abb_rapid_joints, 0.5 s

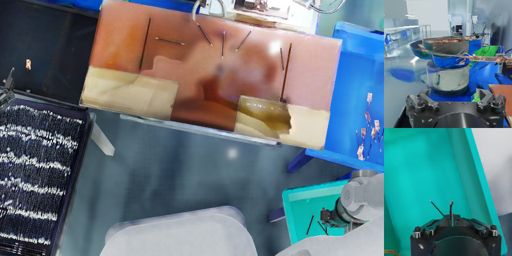R joints -113 -24 5 115 -51 8 -13, 100 -424 -199, -13 5 -99, 26 97 2, 3. L joints 76 -45 -49 -121 -50 34 6, 541 326 154, 93 -25 -27, -26 -96 -1, 88. Camera 85 -47 1136, 25 -4 -97, -15 -99 0
T_ROB_R: MoveAbsJ [-113.4,-23.7,4.8,115.1,-51.1,8.2,-12.9], vmax, fine, tool0;
T_ROB_R: g_MoveTo 3.3;
T_ROB_L: MoveAbsJ [75.8,-44.6,-49.2,-120.8,-49.7,34.4,6.1], vmax, fine, tool0;
T_ROB_L: g_MoveTo 87.8;

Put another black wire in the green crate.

T_ROB_R: MoveAbsJ [-114.3,-23.0,5.6,114.3,-51.5,8.4,-12.8], vmax, fine, tool0;
T_ROB_R: g_MoveTo 28.4;
